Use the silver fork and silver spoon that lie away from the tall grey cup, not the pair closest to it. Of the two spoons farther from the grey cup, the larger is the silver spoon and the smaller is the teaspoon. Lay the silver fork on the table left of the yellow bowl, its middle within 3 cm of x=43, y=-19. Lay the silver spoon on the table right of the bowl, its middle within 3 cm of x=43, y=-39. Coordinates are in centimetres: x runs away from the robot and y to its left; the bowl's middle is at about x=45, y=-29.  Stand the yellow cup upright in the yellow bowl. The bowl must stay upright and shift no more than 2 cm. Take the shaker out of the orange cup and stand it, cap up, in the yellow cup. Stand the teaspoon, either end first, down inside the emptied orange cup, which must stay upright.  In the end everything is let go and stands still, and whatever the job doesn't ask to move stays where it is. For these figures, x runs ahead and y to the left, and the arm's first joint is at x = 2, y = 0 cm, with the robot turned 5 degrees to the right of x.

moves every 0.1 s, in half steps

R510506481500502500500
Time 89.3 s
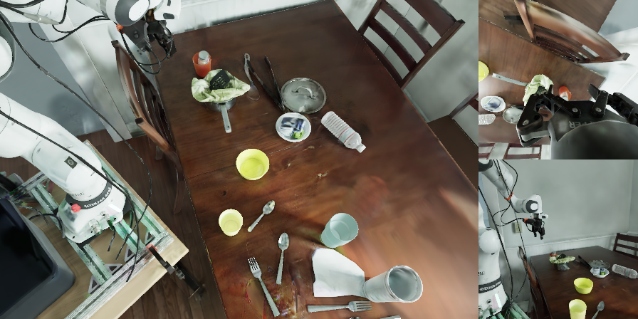C563 R433694451497599513430489570088e384585343

R520512460498504500500
R540522419498508500500
R557528388498512498500
R570532356498514496500
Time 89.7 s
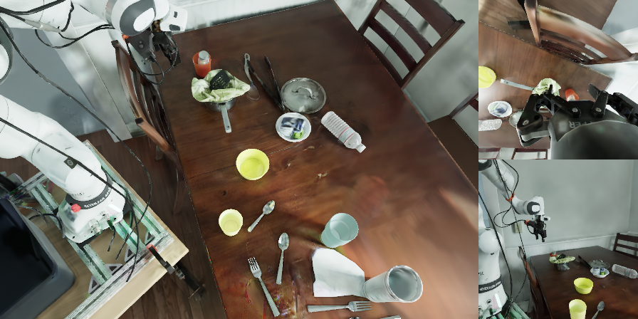C563 R438699441496599511434489574088e384585341

R574532340500514496500
R575532329499514494500
R573532328497514494500
R571534330497514494500
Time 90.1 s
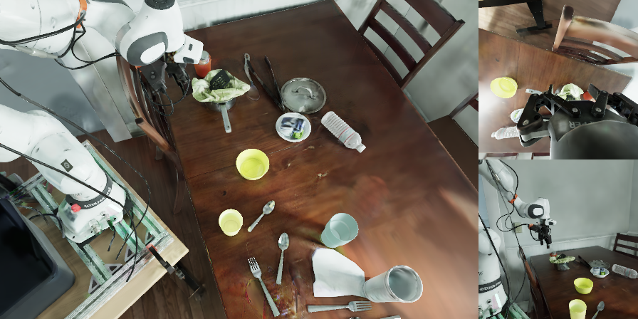C563 R451705417497600509441491580088e381585334

R571534332497514494500
R571536334497514494500
R572536336497514494500
R572536338498514496500
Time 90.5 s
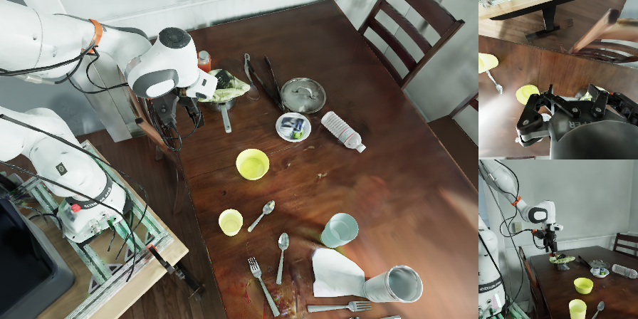C563 R462712393498600507448493585088e379585331

R572536338498514496500
R574538340496512496500
R576542339496512496500
R578546341494512499500
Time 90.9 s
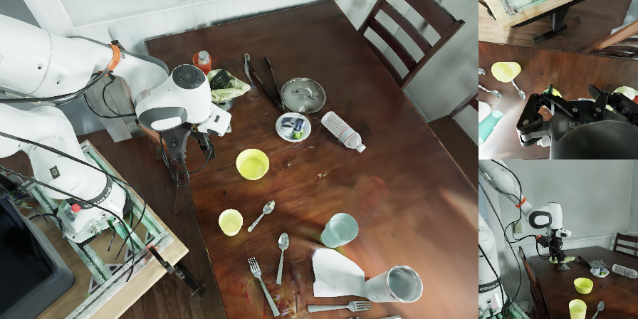C563 R473717368500600506456495590088e381585331

R578548339494514501500
R582550339492514501500
R590548338492514501500
R590546340492512501500
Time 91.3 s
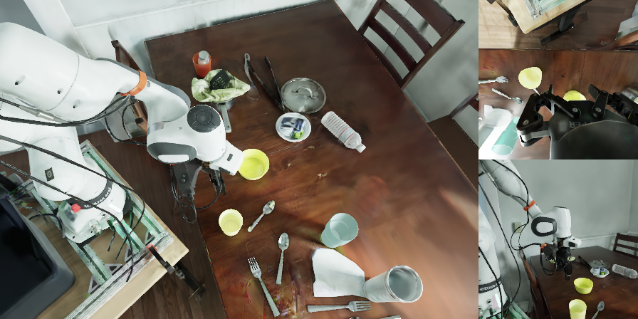C563 R483724345501600504464496593088e391585333

R591546344490512501500
R580542363492510503500
R573538384494510503500
R560530415496506502500
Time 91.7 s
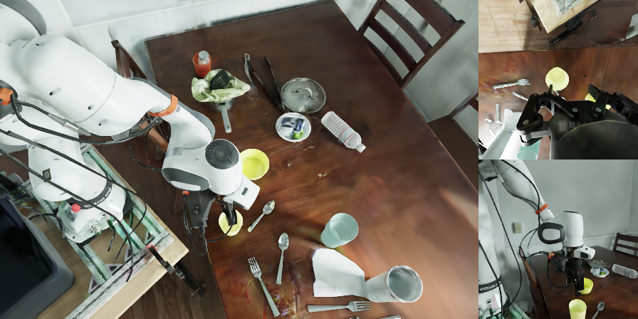C563 R492730325500600501470499595088e405586336

R548524437498504500500
R534514462
R524506479
R517500488
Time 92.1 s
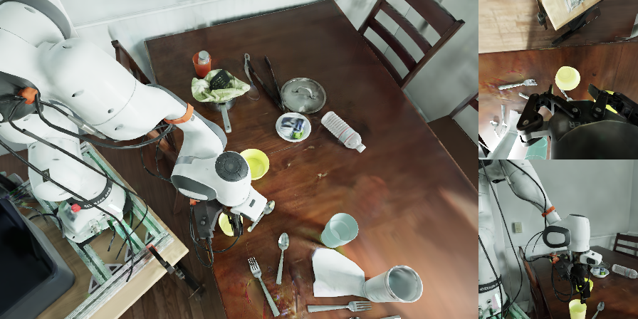C563 R495733320499600499471500596088e411588338

R513496493
R511496493
R512496495
R509496493
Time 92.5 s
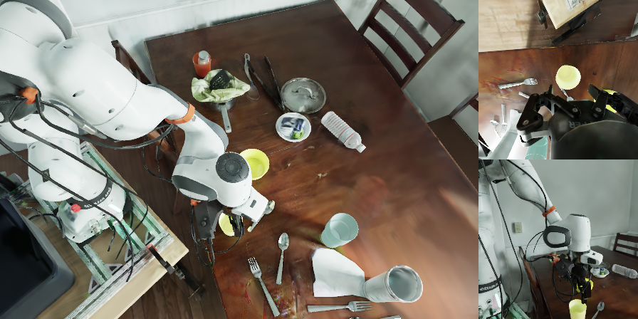C563 R496732319500600500471500596088e412588338

R508498495
R504500496
hold
hold
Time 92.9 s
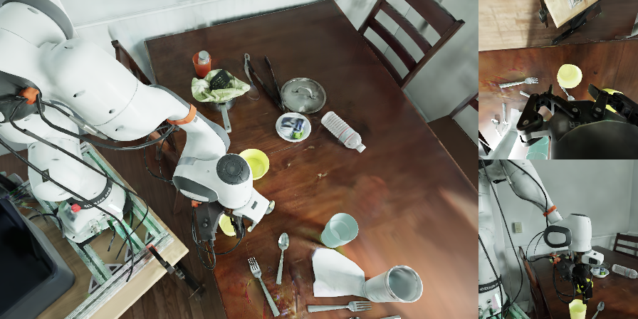C563 R497732319500600500471500596088e412588338

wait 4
R494510505
R491518507
R491542507
R493562509
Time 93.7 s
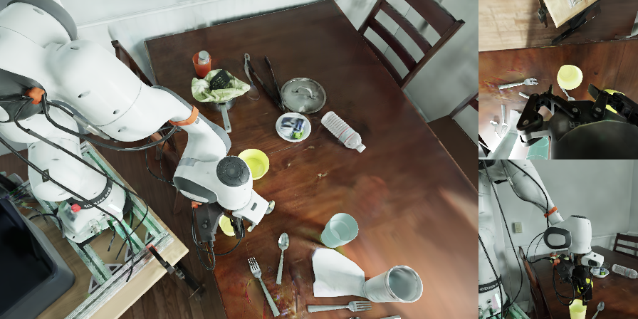C563 R497735319500600501472499596088e414589339

R493572509
R492574505
R494564503
R496552500
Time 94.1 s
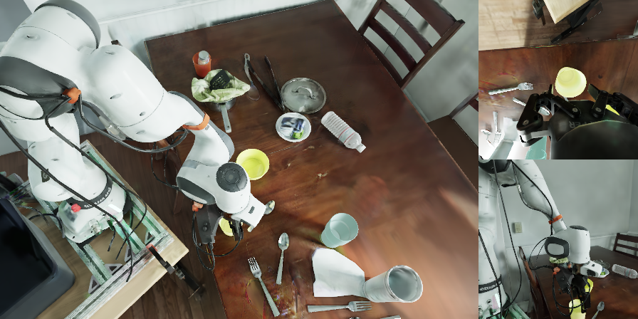C563 R496745320500600501472499596088e423592342

R500538500
R502526500
R500518502
R496514502
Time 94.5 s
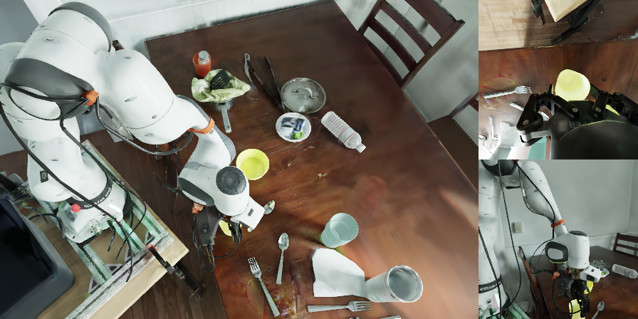C563 R495749319499600500472500596088e427594343

R496510502
R496506502
R498502504
R498500504
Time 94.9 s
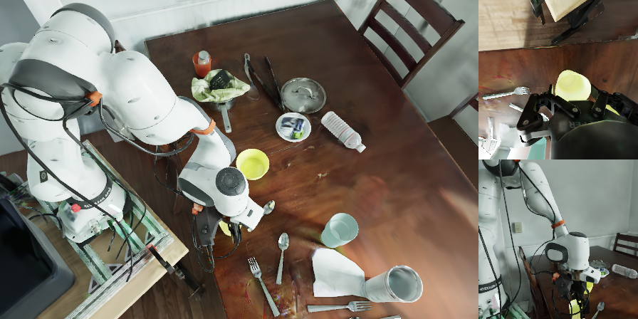C563 R495750319499600500471500596088e428595343

R498500504
R498500504
R498500504
R496500502
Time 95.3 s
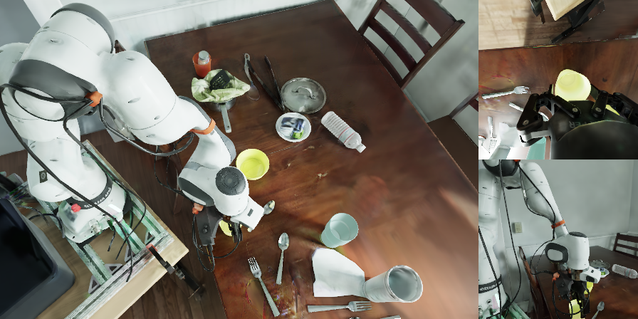C563 R495750320500600500471500596088e428595343

R494500501
R494500501
R496500500
hold
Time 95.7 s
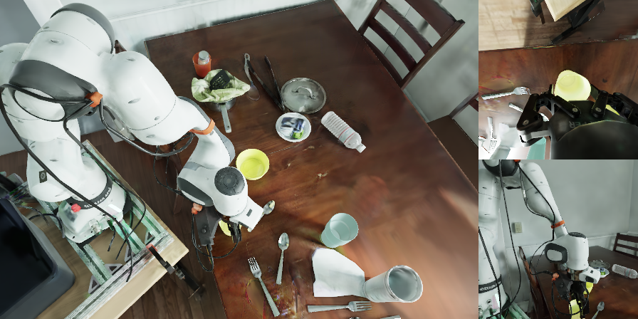C563 R495750320500600500471500596088e428595343

hold
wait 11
R500498500500500500460
R500498500500500500460
R498498500500500500460
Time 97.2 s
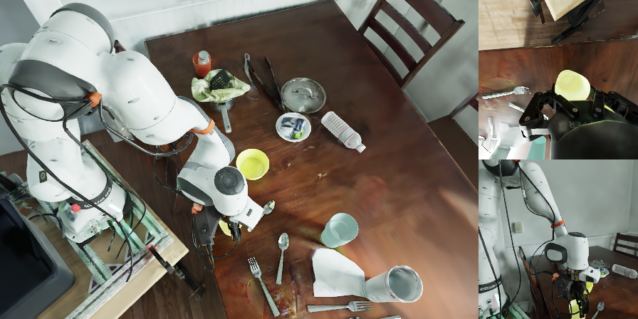C563 R495750320500600500471500596076e427595343

R498500500500500502460
R496478502500500502460
R494458505500500502460
R503428534500494502490
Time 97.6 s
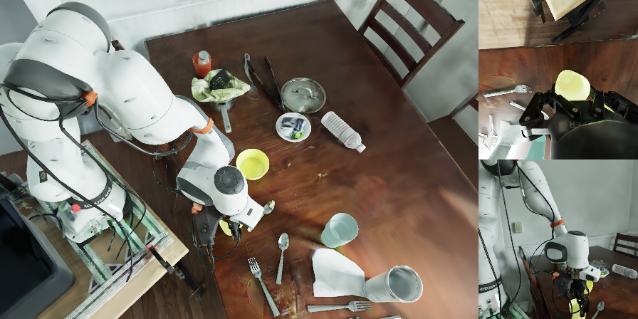C563 R495748320501600500470500595076e425594343

R511406563500488502490
R523408608500482502490
R532418637500476502490
R538436653498472504490
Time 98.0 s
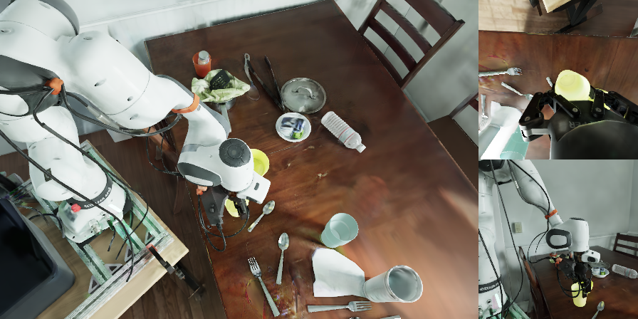C563 R500735335502600502459499591076e415589343

R544450656496470504490
R550458654492470505490
R554464651492470505490
R553486641490472505490
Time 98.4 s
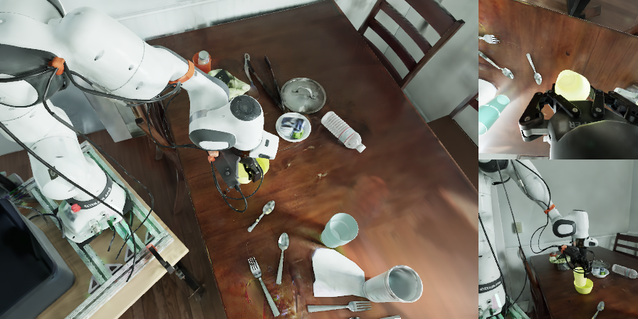C563 R506727361503600504443498582076e413589346

R556510633490472505490
R550556593491482507490
R544592558491490507490
R535608525491496507490
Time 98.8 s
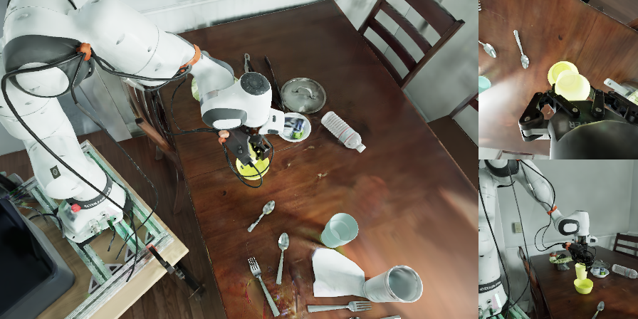C563 R510730376501600503435499576076e419592353

R531606509492500505490
R527592505
R523576506
R521560506
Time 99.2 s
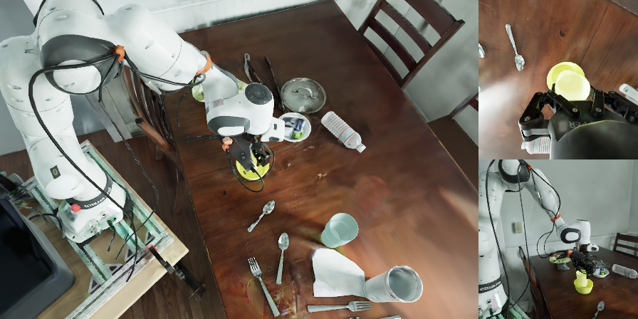C563 R511742376500600500435500576076e427597358

R519550504
R517542504
R517536504
R510534503
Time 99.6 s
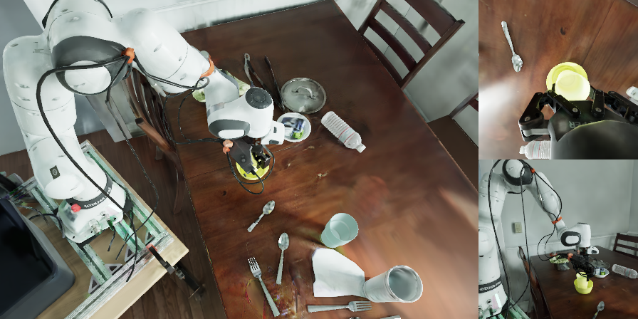C563 R511746376500600500435500576076e429599359

R506532501
R506528501
R506524503
R506520503
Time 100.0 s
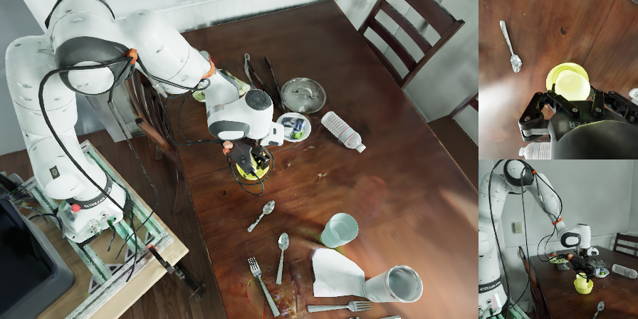C563 R511747376500600500435500576076e430600360

R506520503
R506518503
R506518503
R508518503
R508514501
R508508501
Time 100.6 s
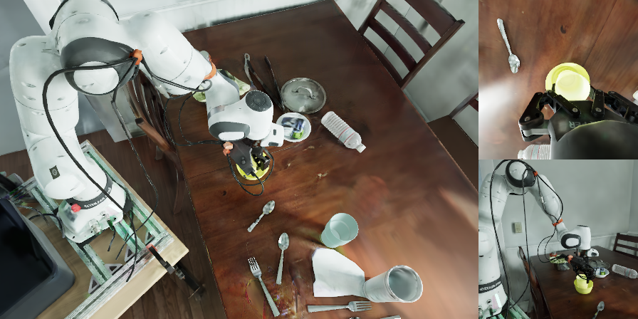C563 R511749376500600500435500576076e432601360

R506502501
R506500501
R504500502
R504500502500500500514
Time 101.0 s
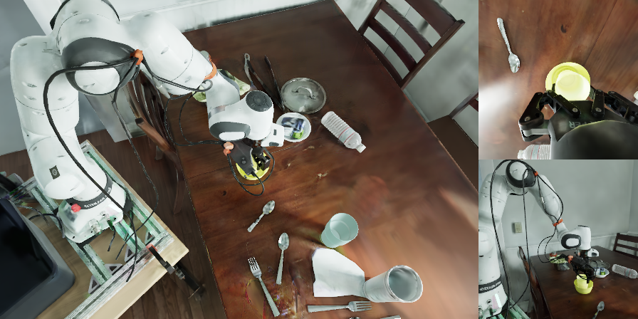C563 R512749376500600500435500576076e432601361

R504500502500500500512
R502500500500500500512
R500500500500500500507
hold
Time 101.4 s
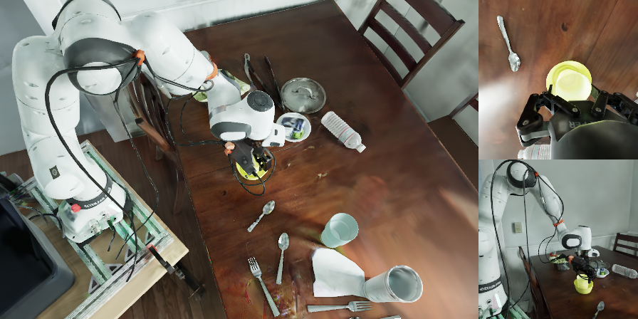C563 R512750376500600500435500576088e432601361

R496498500
R498498500
R498498498
R498496498
R498498498
R496498500
R494474499
R492450499
R487404507500498500500
R477366514500496502500
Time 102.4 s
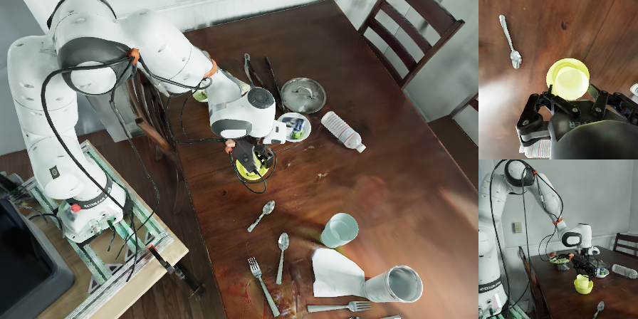C563 R513744377501600501434500575088e429599359

R458364557498486502500
R438378597496480502500
R419420633494476501500
R407456650494474501500
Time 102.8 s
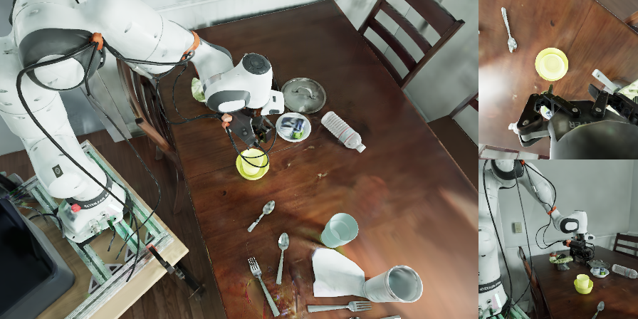C563 R508727394501600503426498567088e419593357

R403482653492472501500
R406492646492472503500
R414492642490472501500
R424488643492472501500
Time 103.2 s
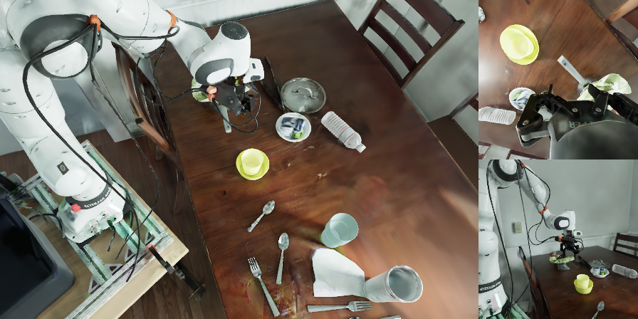C563 R493726420500600504415498553088e414592361

R431488646492472499500
R435494649490472499500
R439500651490472499500
R442506655490472499500
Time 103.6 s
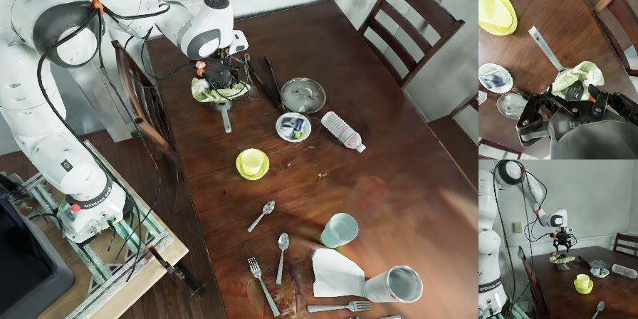C563 R481723444499600504407497538088e413594368

R444510657490472497500
R444510659490472497500
R444512661490472497500
R446512660490472497500
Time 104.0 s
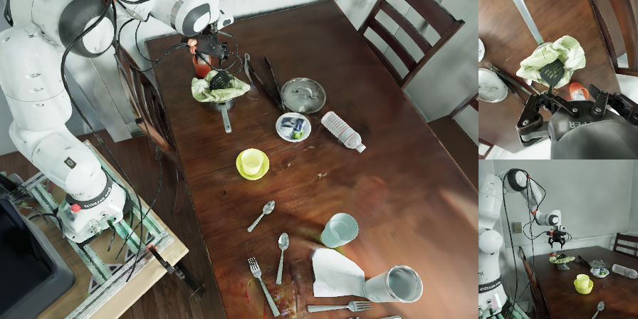C563 R469722469498600504402497521088e414599378

R457524645489474495500
R465536630491478495500
R484556598491486495500
R497572573489492495500
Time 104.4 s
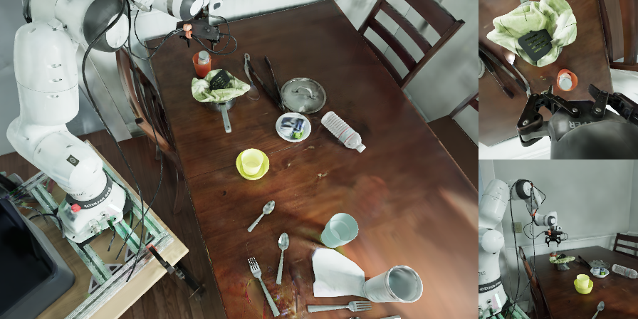C563 R460726488497600504400497508088e416607388

R510574543489496495500
R515570525491500495500
R513558513491502493500
R513546509493502493500
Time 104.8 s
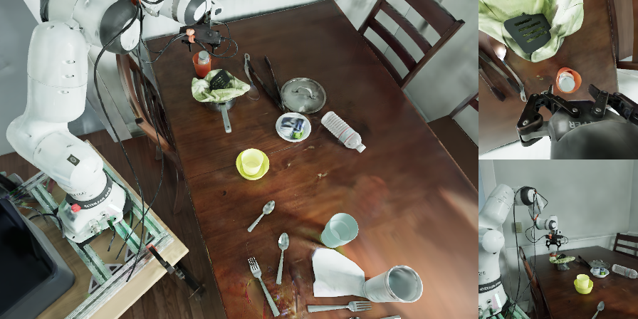C563 R460736491496600502400496507088e419614394

R511534507495502490500
R511528507495502490500
R508524501495502490500
R506522495495502490500
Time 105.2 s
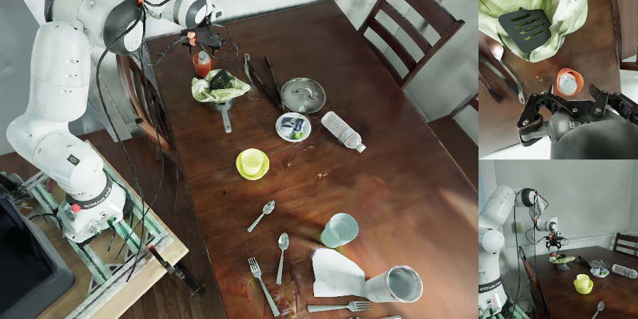C563 R461739492496600501400496506088e420616395

R506518495497502490500
R506516497497502490500
R506514495495502492500
R505512493495502492500
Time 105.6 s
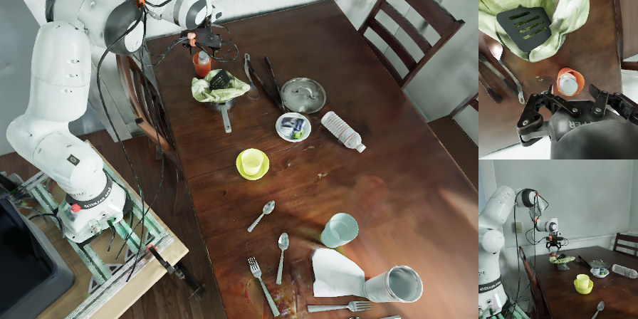C563 R461740492496600502400496506088e420617395

R505512493495502492500
R505510493495502492500
R504510496495504492500
R502508498497502494500
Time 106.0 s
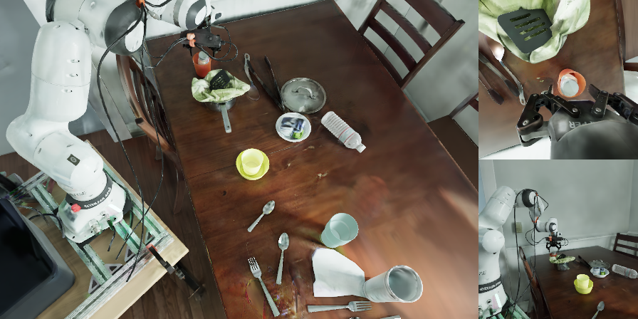C563 R461741491499600500400499507088e420617396

R502504498
hold
R504498498
R504498498
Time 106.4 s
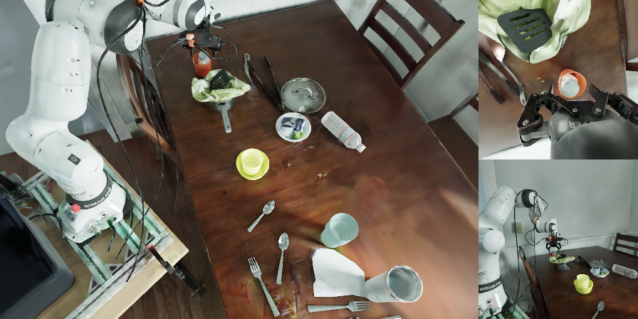C563 R461741491500600500400500507088e419617396

hold
hold
hold
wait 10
R498498498500500500460
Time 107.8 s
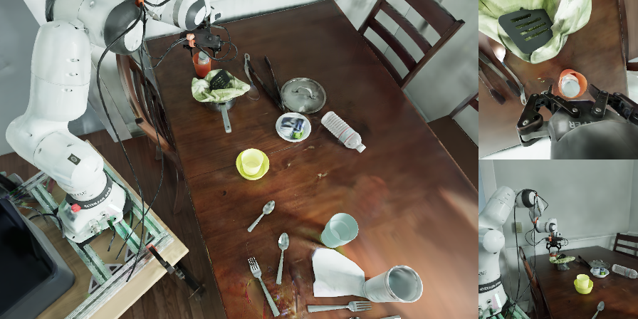C563 R462741491500600500400500507087e419617396

R498498500500500500460
R498498500500500500460
R498498500500500500460
R498498500500500500460
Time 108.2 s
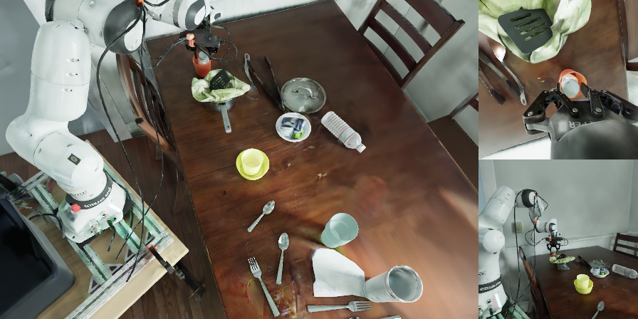C563 R461741491500600500400500507051e419617396

R500498498500500500460
R498478496500500500460
R495456494500500500460
R495414494500500500460
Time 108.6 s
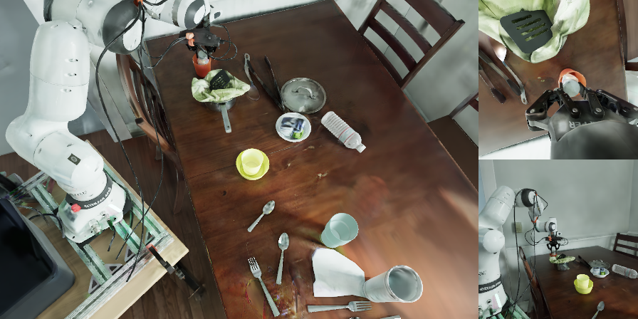C563 R461739491501600500400501507042e418615395

R495380494498500500460
R493344491
R493322489
R503318472498504504490
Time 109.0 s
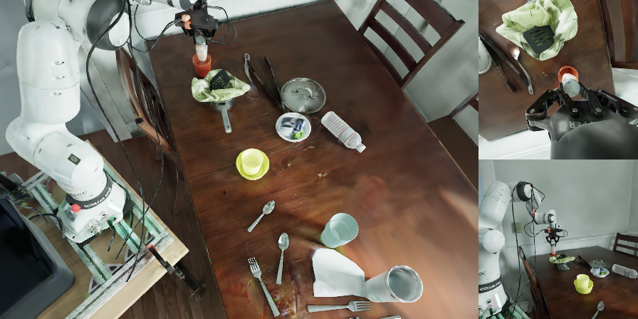C563 R461718491502600500400502507042e415607389

R513324452498504504490
R533370412499508506490
R548414380499508508490
R557464351501508510490
